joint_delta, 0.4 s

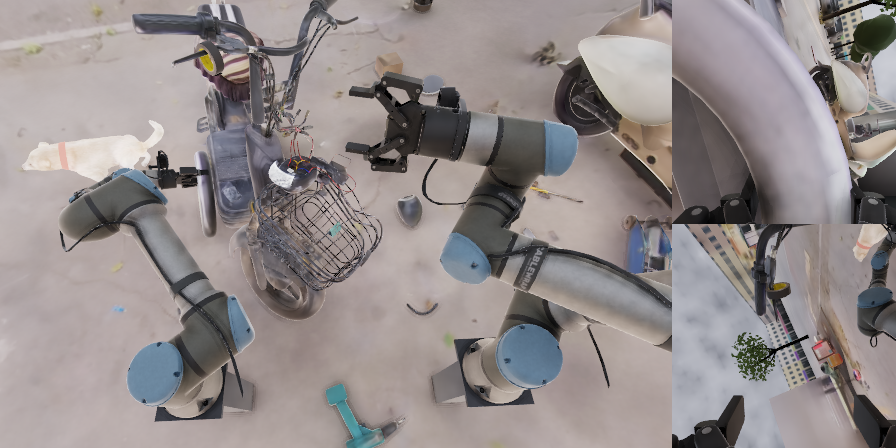R joints -35 -66 -125 10 109 110, 304 -24 1058, 28 96 -3, -35 7 -94, 87. L joints -53 -171 -46 -101 28 68, 787 508 324, 27 -92 -29, -19 -35 92, 65. Camera -113 4 1463, 50 0 -87, -4 -100 -2

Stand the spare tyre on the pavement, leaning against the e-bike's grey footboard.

R500500500500500500501 L495502491513497493523
